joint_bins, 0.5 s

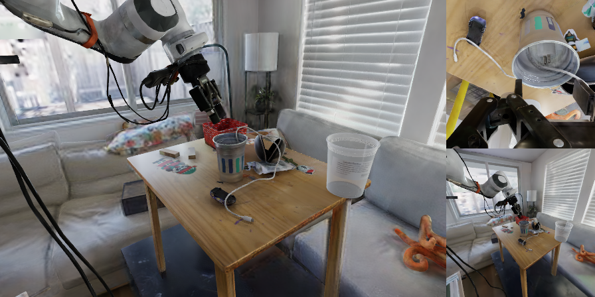R joints 2 -2 10 -107 -27 112 80, 597 27 185, 23 -38 -90, 85 53 0, 60. Camera 147 -463 367, 63 67 -38, 72 -69 -3

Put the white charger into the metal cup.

129 131 124 142 141 115 118 201
